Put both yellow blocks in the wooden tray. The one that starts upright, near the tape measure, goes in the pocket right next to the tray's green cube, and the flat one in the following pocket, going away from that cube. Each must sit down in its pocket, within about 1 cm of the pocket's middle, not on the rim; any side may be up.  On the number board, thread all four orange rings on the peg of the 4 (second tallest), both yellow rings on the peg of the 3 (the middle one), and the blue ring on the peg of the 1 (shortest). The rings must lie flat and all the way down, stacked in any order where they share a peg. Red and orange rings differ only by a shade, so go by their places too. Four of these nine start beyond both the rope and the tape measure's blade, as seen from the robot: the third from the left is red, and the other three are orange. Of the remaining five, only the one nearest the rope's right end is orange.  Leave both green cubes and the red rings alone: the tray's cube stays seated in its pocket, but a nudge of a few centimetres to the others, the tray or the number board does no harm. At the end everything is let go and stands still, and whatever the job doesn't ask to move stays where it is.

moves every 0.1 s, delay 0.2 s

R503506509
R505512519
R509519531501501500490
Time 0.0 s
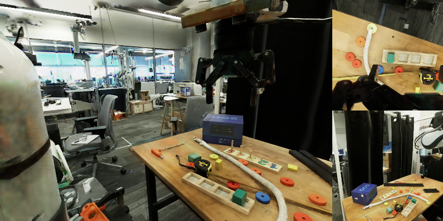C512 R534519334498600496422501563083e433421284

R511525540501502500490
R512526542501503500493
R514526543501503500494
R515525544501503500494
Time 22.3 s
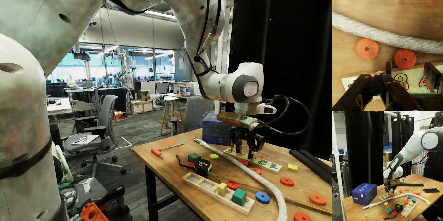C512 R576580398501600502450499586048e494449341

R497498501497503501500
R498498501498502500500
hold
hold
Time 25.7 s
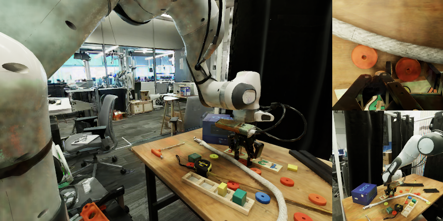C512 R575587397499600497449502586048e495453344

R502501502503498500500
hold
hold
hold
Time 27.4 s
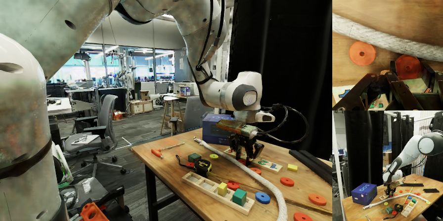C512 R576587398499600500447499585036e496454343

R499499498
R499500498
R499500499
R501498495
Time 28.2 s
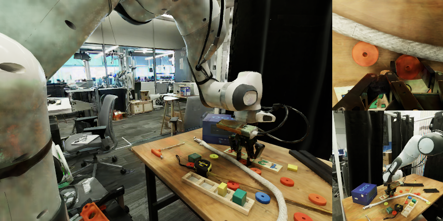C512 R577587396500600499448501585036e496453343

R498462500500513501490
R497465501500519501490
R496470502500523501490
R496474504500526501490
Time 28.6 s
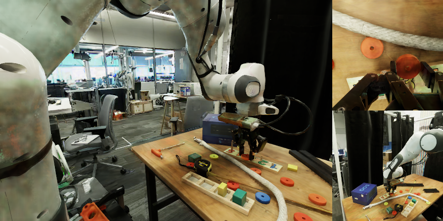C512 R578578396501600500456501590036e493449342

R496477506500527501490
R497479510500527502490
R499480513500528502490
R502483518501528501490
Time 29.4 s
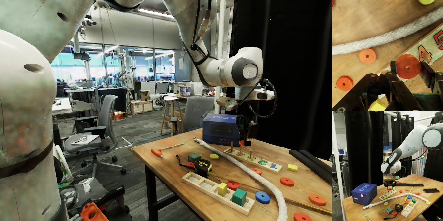C512 R577566401501600500510500599036e488446343

R510509527500526501490
R511510522499520501490
R510513516499514501490
R509514513499510501490
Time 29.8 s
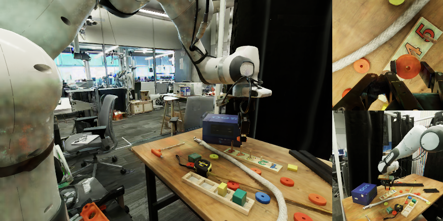C512 R577566406501600500535500594036e487448346

R508514510500508501490
R507513510500507501490
R507513510500506501490
R507513511500506501490
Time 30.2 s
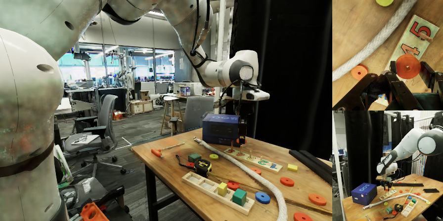C512 R578569407500600500544500590036e488451348

R507511511500505500490
R507509510500503500490
R507506510
R507504510
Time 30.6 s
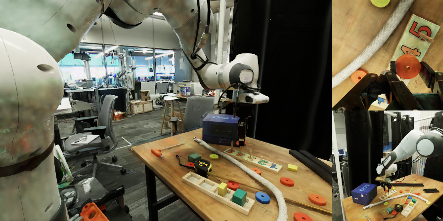C512 R578572408500600499548501588036e489452349

R507503509
R506504509
R505504507
R503503505
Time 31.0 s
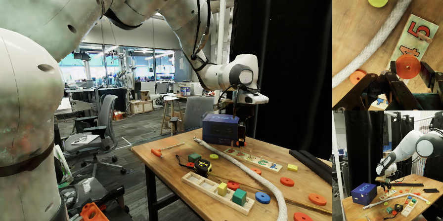C512 R579572409500600500549500587036e489453350

R502502502
hold
hold
R499498499
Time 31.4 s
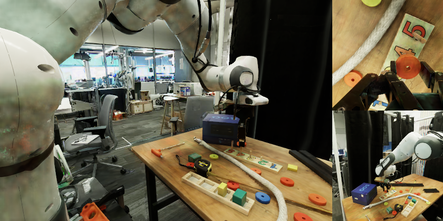C512 R580573410500600499549500587036e490455351

R499498499
R498499499
R498499499
R498499499
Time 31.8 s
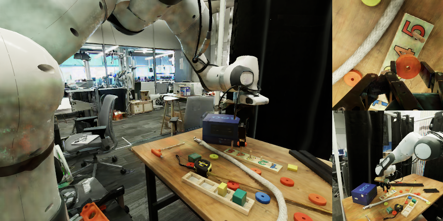C512 R580573411500600499549501587036e490455351

R498499499
R498499499
R498499499
R498500500
R497502502
R497502502
R497502502
R497502501
R498502501
R498503501
R499502500
R499502500
R500502500
hold
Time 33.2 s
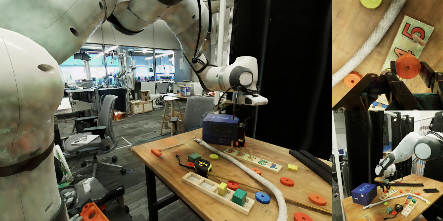C512 R579574411500600499549501587036e490455351

hold
R501501500
R501502500
R502502501
R502502501
R502502501
R502502501
R502502501
R502503501
R502504501
R502504501
R501503500
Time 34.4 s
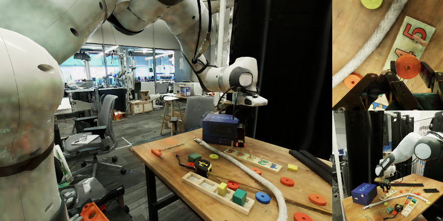C512 R579574411500600499549501587036e490456351

hold
hold
hold
hold
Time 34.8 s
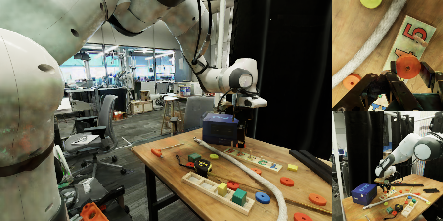C512 R579575411500600499549501587036e490456352

R502505501
R503510502
R503515502
R503516502
R503515502
R504511502
R504509502
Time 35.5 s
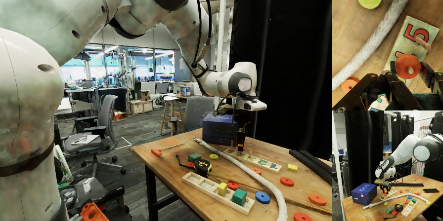C512 R579580411500600499549501587036e491458353

R504508502
R504508501
R503507501
R503506501
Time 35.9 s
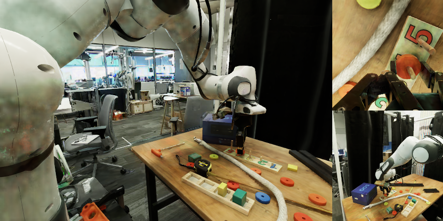C512 R579582410500600499549501587036e491459353

R502504501501500501517
R503502501501500501517
R503501501501499500517
R503500501501499500511
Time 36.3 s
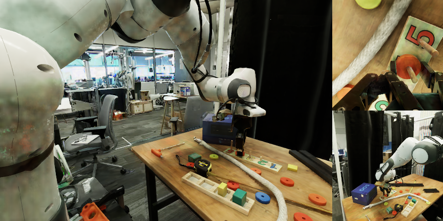C512 R578584410500600499550501587042e492460354

R503500501
R502500501
R502500501
R502500501
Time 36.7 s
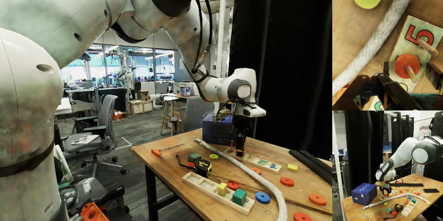C512 R579584410500600500550500587053e492460353

R502499501
R502499501
hold
hold
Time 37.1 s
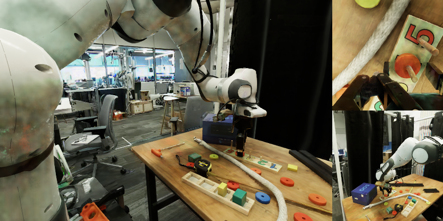C512 R579584410500600500549500587053e492460353

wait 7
R499489500
R499478500
R499465497499498501500
R497454492499496501500
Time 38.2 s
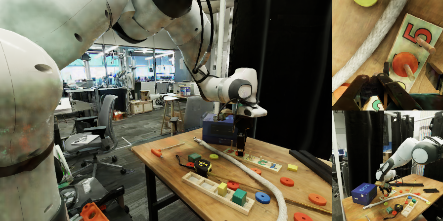C512 R580583411500600501549499587053e492460353

R497456478499489501500
R496462465498482500500
R493475452497478500500
R490485444497476500500
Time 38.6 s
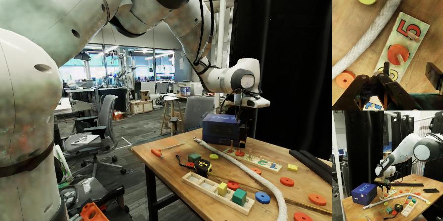C512 R582572411500600502541498591053e491455350

R488493442498475500500
R487497444499474500500
R487497459499481499500
R487501465499482499500
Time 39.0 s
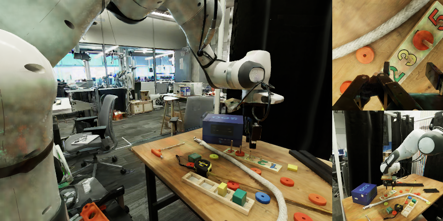C512 R583570396499600501518499598053e491450344

R487504470499483498500
R488506472499483498500
R489504477499488498500
R490504482499489498500
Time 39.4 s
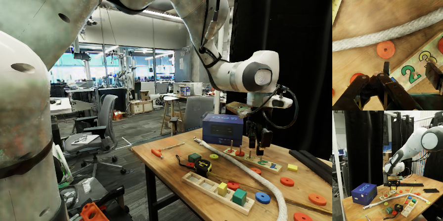C512 R582573388498600501501499600053e492447340

R491504486499490498500
R491505489499491498500
R492506489499492498500
R493506489499492498500
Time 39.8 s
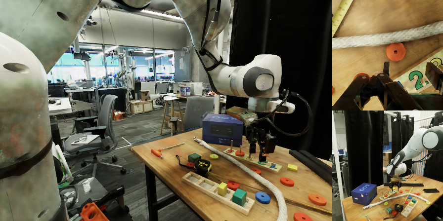C512 R582576385498600501492499600053e493447339

R494506489499492498500
R495507490498493498500
R496507490498494498500
R496505492498495498500
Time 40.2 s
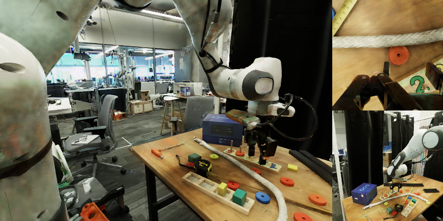C512 R581578384498600501485499599053e493447338

R496504493499497498500
R497502493499498498500
R497501494
R497501494
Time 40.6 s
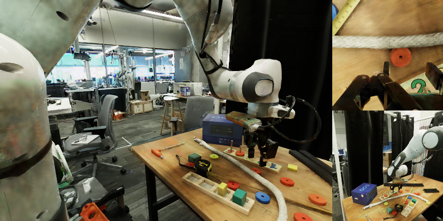C512 R581579383498600501483499598053e494447338

R497501494
R496500495
R496499496
R497497497
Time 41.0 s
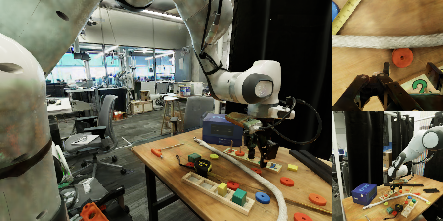C512 R581580382499600500481500598053e494447338

R498495498
R498495499
R499496500
R499498500
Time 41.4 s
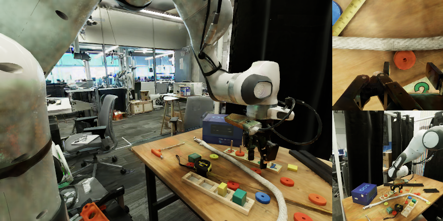C512 R580579382500600500480500598053e493446338

hold
hold
hold
hold
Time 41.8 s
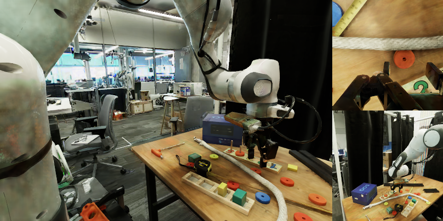C512 R580579382500600500481500598053e493446337

hold
R501504501
R502506501
R502508501
R503510501
R503512501
R503513502
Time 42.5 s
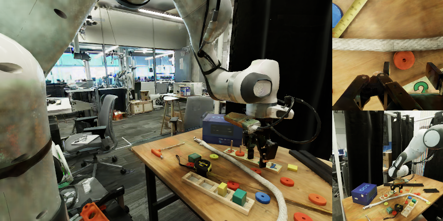C512 R579579382500600500481500598053e493446337

R504514502
R505514503
R506514503
R506514503
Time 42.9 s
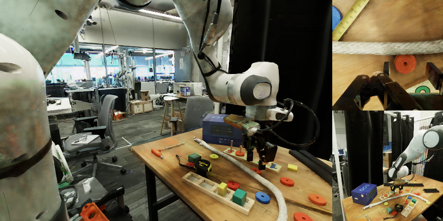C512 R579581381499600500481500598053e494447338

R506514503
R506513503
R505513503
R505513503
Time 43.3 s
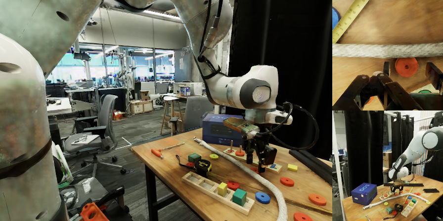C512 R578584381499600499481500598053e494448338

R505511503
R505509503
R505507503
R506506503
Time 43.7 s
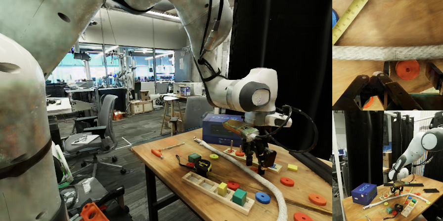C512 R578586381499600499481501598053e495449339

R505506503
R504504503
R504502503
R503501503
